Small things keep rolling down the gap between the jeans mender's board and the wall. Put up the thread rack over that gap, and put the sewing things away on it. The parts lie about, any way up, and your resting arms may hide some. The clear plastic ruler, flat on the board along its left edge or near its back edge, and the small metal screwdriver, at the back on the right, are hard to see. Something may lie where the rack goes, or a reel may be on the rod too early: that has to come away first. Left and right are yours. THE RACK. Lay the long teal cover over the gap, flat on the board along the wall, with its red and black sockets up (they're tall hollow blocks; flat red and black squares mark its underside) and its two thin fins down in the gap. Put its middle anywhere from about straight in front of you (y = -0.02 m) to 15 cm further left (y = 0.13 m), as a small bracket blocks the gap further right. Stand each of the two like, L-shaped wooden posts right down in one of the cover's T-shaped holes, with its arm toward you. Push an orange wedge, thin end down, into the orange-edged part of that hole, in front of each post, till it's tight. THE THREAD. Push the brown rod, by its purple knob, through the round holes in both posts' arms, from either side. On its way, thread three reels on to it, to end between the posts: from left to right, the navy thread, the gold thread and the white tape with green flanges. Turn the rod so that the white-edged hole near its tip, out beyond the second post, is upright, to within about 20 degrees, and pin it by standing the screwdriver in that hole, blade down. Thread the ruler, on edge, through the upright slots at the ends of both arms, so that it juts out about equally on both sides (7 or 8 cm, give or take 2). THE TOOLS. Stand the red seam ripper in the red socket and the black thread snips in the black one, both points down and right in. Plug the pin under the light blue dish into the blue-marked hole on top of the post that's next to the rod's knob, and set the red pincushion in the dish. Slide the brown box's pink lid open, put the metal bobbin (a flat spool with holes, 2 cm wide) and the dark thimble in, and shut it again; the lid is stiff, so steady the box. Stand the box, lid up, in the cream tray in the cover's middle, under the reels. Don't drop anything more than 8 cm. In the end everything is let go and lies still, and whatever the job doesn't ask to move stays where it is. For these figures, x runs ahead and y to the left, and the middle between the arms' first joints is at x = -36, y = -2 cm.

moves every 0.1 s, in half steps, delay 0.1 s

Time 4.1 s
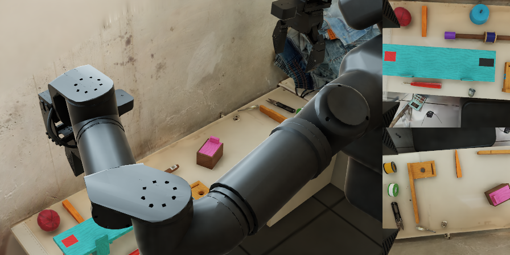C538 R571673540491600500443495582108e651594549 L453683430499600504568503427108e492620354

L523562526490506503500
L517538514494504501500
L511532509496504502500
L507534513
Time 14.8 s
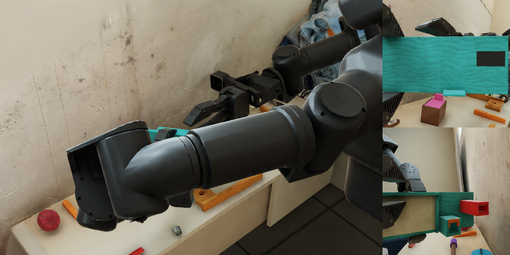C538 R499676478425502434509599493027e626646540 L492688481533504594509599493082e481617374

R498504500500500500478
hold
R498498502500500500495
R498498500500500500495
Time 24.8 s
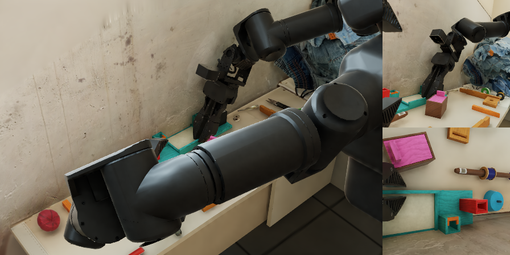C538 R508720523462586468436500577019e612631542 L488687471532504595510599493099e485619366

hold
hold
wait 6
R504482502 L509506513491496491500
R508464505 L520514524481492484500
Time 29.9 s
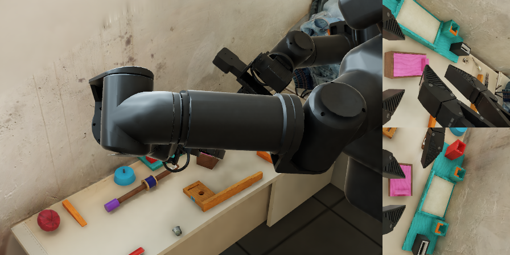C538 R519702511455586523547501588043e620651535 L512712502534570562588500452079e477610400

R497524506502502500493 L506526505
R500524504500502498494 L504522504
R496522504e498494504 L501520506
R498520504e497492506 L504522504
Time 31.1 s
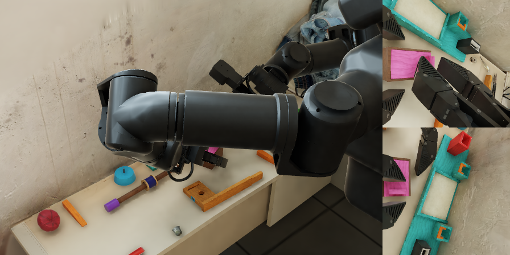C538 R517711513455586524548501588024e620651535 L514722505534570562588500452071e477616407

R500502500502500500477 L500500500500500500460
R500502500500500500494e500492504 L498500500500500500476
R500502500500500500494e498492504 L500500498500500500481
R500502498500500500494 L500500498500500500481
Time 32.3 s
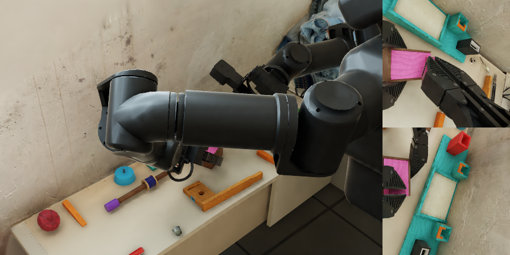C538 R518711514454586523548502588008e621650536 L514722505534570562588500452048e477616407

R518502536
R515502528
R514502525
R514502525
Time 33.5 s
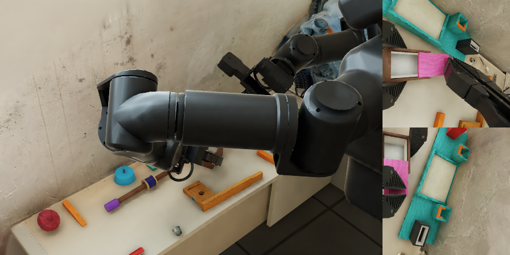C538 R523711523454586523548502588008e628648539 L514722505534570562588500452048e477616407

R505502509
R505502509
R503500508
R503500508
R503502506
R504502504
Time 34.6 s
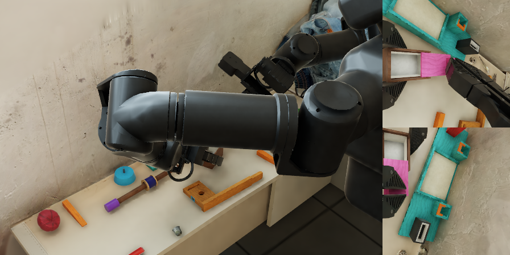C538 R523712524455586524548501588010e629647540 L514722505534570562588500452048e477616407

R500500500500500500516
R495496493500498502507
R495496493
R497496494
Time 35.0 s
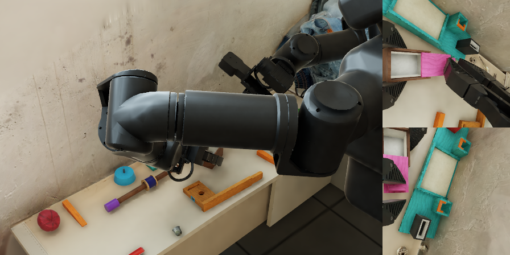C538 R524712525456586525549500587026e629647540 L514722505534570562588500452048e477616407

R499496494
R498498496
hold
hold
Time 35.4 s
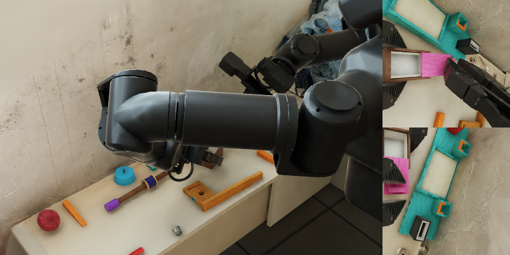C538 R524712524455586524548500588026e629647540 L514722505534570562588500452048e477616407

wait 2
R500482500
R500466500
R503448512500500500505
R509442527500498500505
R519464550502496502521
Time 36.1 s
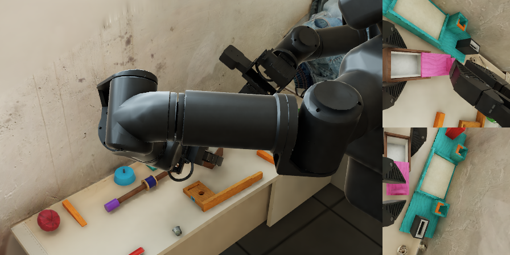C538 R525704525456587523547501588030e631644542 L514722505534570562588500452048e477616407

R528492565502494502519
R535508572502492498513
R535508574502492498517
R534506578502494500513
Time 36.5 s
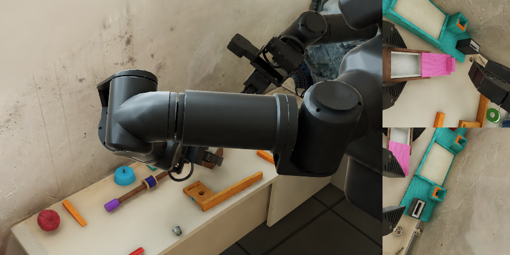C538 R530704536453586519540501592050e638639545 L514722505534570562588500452048e477616407

R535506574502494498510
R523502549
R516504540502498500500e518500500
R516508538500496500500e520502498
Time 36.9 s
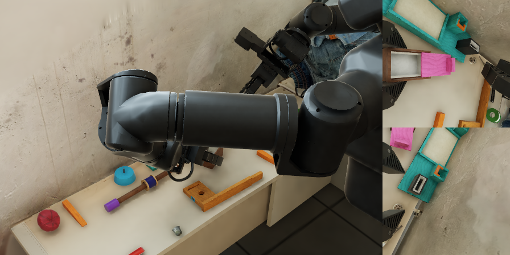C538 R535705546452586518535500593060e644636546 L514722505534570562588500452048e477616407

R520512542
R515508534500498500500
R513508527
R512504521
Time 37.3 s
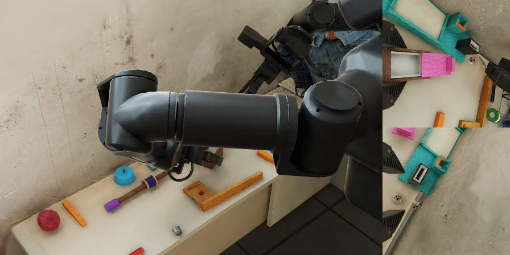C538 R538707552452586516534501594060e647635546 L514722505534570562588500452048e477616407

R505506513
R501512510
R499516508
R499518506
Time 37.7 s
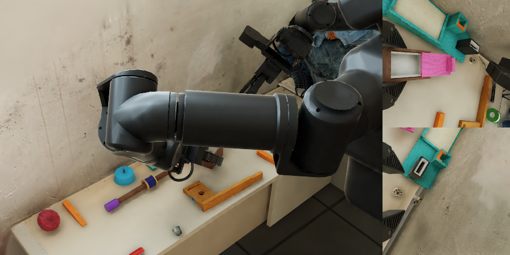C538 R538708553452586517534500594060e648635546 L514722505534570562588500452048e477616407

R500516504
R502512504
R500506502
R502502504
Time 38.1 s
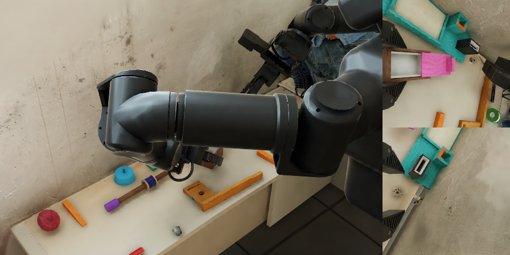C538 R538711554452586517534500594060e647636546 L514722505534570562588500452048e477616407

hold
R502502504
R502502504
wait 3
R498514502500500500492
R496530504500500500492
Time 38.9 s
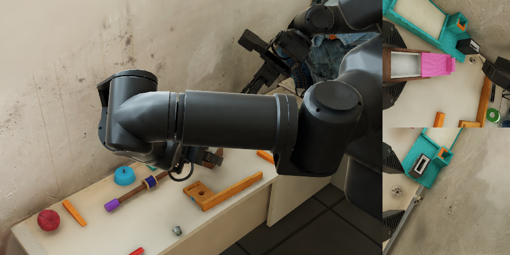C538 R537711555452586517534500594059e647637546 L514722505534570562588500452048e477616407

R494538499500500498486
R494536497500500498490
R494528497500498500494
R498518500
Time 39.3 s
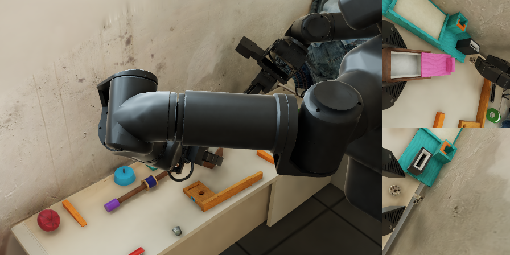C538 R536718555453586517534500594046e645639545 L514722505534570562588500452048e477616407

R498514500
R494514499
R496516498
R496516498
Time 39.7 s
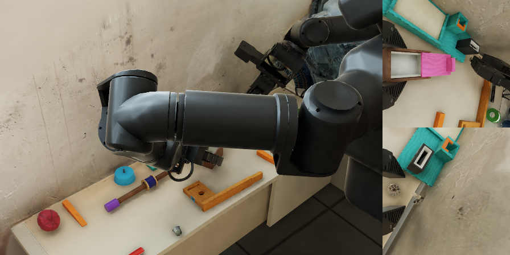C538 R536721555453586517534500594046e645640544 L514722505534570562588500452048e477616407

R498510498
R496508498
R496510498
R498508498498500500469
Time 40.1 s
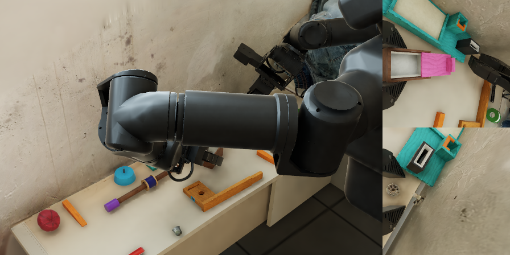C538 R535723556452586517534500594046e644641544 L514722505534570562588500452048e477616407

R500504496498500500469
R498500498500500500476
R500502498500500498491
R502502498500500498494
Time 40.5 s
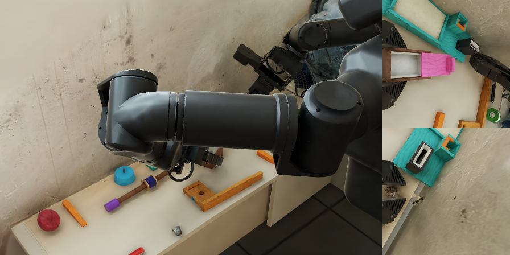C538 R535723556452586517534500594021e644641544 L514722505534570562588500452048e477616407

R502502498500500500494
R502502498500500500494
R502502498500500500504
hold
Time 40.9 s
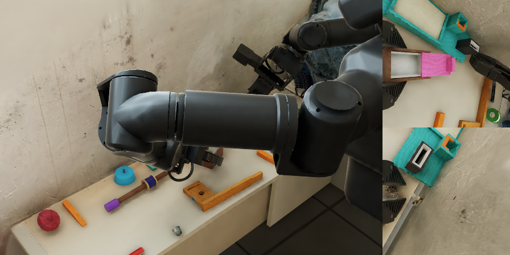C538 R535723556452586517534500594021e644640544 L514722505534570562588500452048e477616407

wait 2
R500482498
R500464496
R491428491500490500500
R481400490502480502500
R472394481501470506500
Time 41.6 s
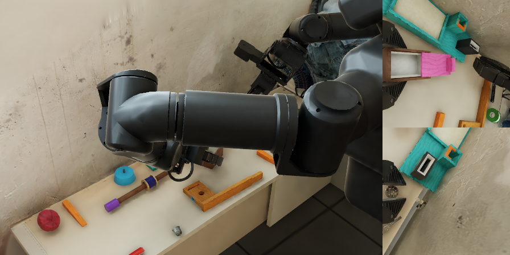C538 R536713552453588513527500596021e643637546 L514722505534570562588500452048e477616407

R471404471502464504500
R470426461504464504500
R463442450504464504500e471484505
R473468465502476502500e478496500
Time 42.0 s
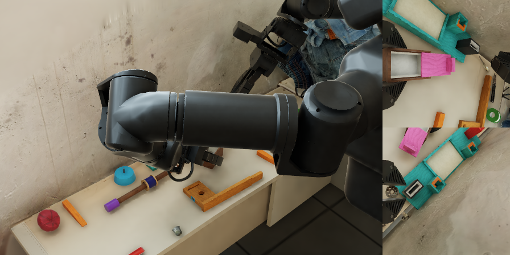C538 R531700543451587500501501600021e641630548 L514722505534570562588500452048e477616407

R470480461502476504500
R467486446502466502500
R476488457500476502500
R474490461502478502500
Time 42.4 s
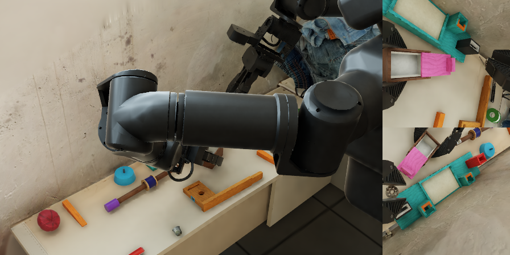C538 R527699534451587491483501598021e635629548 L514722505534570562588500452048e477616407

R469492449502468502500
R474490459500476502500
R474490461502478502500
R467492446502470502500
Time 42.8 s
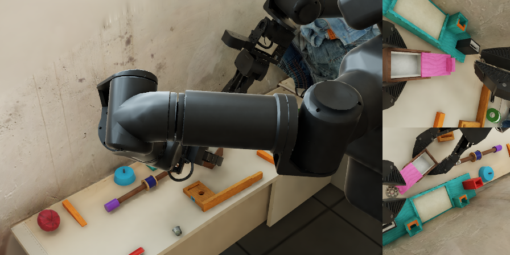C538 R523699526454587482465501594021e630628548 L514722505534570562588500452048e477616407

R472490457502476502500
R474492461502478502500
R469492449500474502500e465500492
R471492449500476502500e465502490
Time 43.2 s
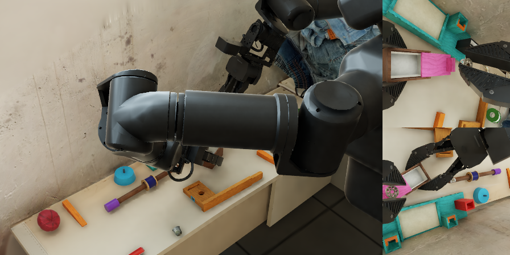C538 R518698515458587473448501585021e624626547 L514722505534570562588500452048e477616407

R474500459500482504500
R477508466502486502500
R481510468502488500500
R481506474500488502500
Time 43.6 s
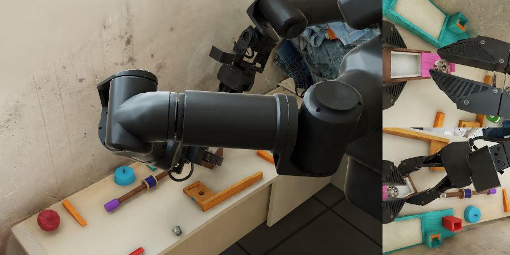C538 R515701507461587469439501579021e619627545 L514722505534570562588500452048e477616407

R484502482500492502500
R489506493
R490506497
R492508501
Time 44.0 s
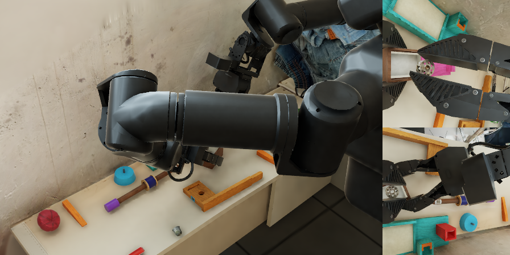C538 R513702505462587467436501577021e616628544 L514722505534570562588500452048e477616407

R494510499
R494510499
R494508499
R494502499
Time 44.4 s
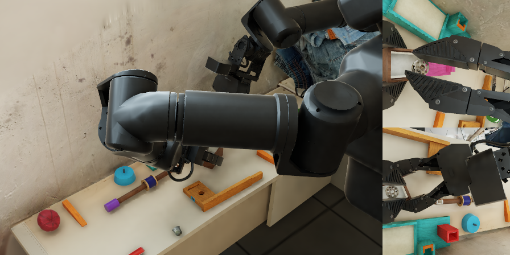C538 R513705504462587467436501577021e616629544 L514722505534570562588500452048e477616407

R494496501
R492494501
R492494501
R494494501
R494494501
R496494500
R496496500
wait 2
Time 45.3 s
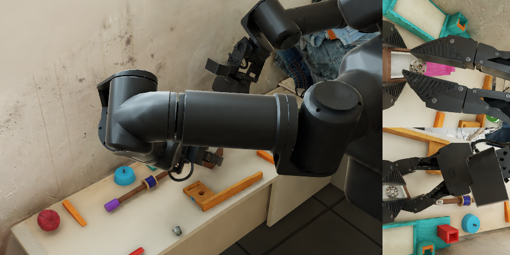C538 R513705504462586467436500577021e616630544 L514722505534570562588500452048e477616407

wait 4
R498504502
R498506502
R500516500
R502526498
R504524496
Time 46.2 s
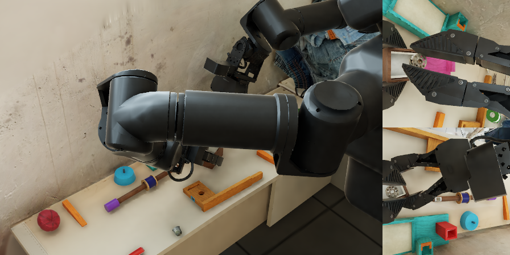C538 R511706505461586468436499577021e616630543 L514722505534570562588500452048e477616407

R504520496
R502518498
R504522498
R504518498
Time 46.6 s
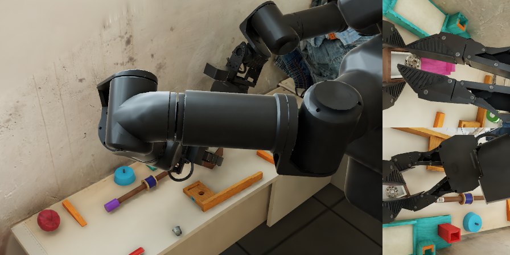C538 R512710505461586468436500577021e616632543 L514722505534570562588500452048e477616407

R504516496
R502518498
R504520498
R504516498
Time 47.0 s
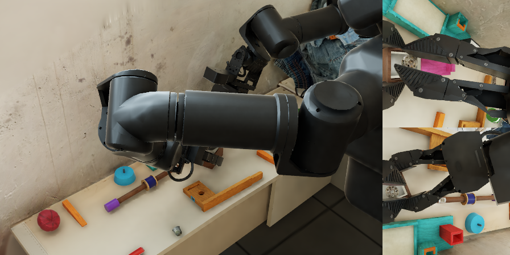C538 R512712505461586468436500577021e616633543 L514722505534570562588500452048e477616407

R504508496
R502504498
R502504498500500500514
R504504498500500500507
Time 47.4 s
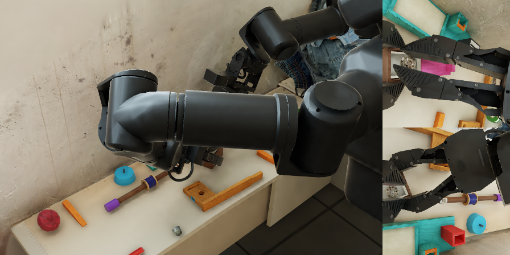C538 R512713505461586468436500577022e616633542 L514722505534570562588500452048e477616407

R504504498
R502504500
hold
hold
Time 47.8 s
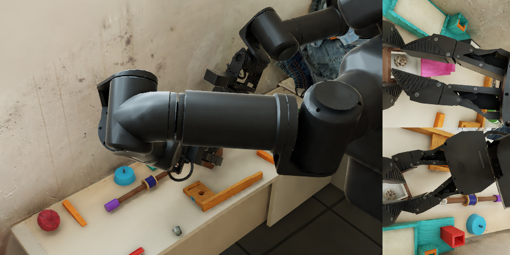C538 R512713504461586467436500577027e616633542 L513722505534570562588500453048e477616407

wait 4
L500500498500500500520
L500500498500500500520
L500500500500500500517
L500502500500500500507
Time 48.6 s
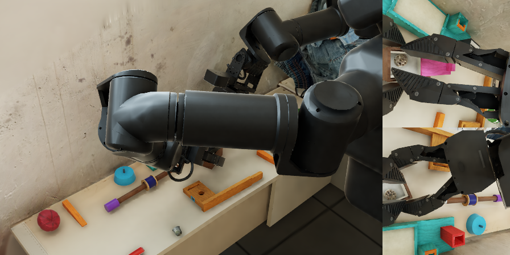C538 R512713504461586468436500577027e616633542 L514722505534570562588500453062e477616407

hold
hold
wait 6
R500480500 L495482491
R500460500 L490466483
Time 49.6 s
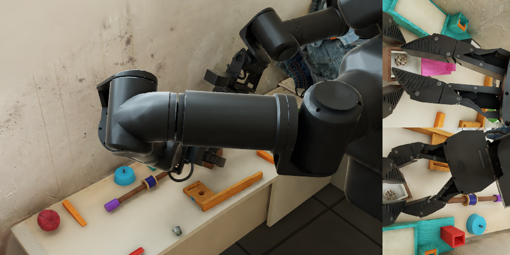C538 R512713504462587468436500577027e616633543 L513721504534570562588500452066e477615405

R498448500 L485446472
R492442501 L483436466
R492462501 L480442458498496500500
R492478501 L479450450496490500500
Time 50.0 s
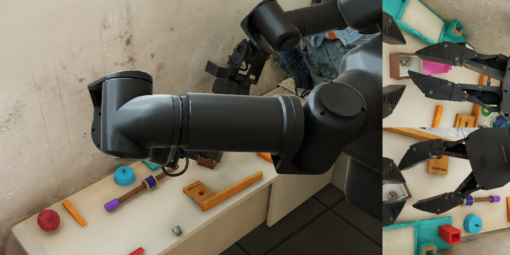C538 R513706505462587468436500577027e616630544 L509710497533571562589499454066e477609394

R494490497 L488466461496492498500
R496490498 L490480457492486497500
R496490498 L484492440488476497500
R494490497 L489494447490478497500e523522416
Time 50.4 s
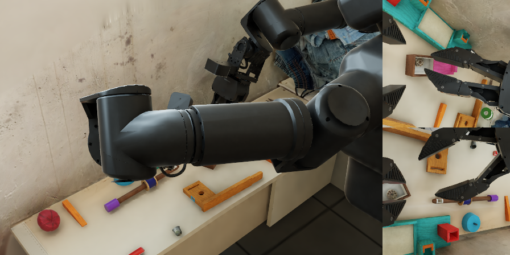C538 R513706504462587468436500577027e616629544 L505707486527574561593495465066e480609378

R494492499 L491490451490476495500e531538413
R496496500 L486488442488468495500
L494490463492480497500
L497486470494480497495
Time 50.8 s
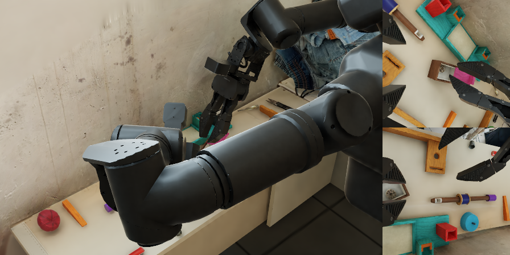C538 R512705504461586468436500577027e616629544 L503706475519579559598490482066e488619361

L485490450488470497495
L488488442487466493495
L479482446488466497500
L480486440486466497500
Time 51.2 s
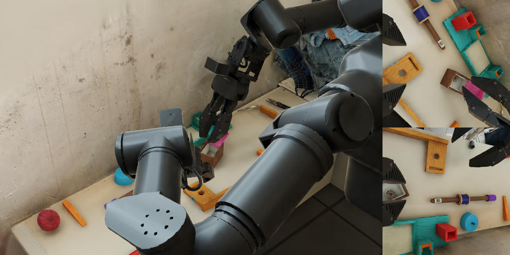C538 R512705504461586468436500577027e616629544 L500705464507584553599487507061e499633350

L482490436486466497500
L478492436486466497500
L481494434486470497500
L485496452490480499500
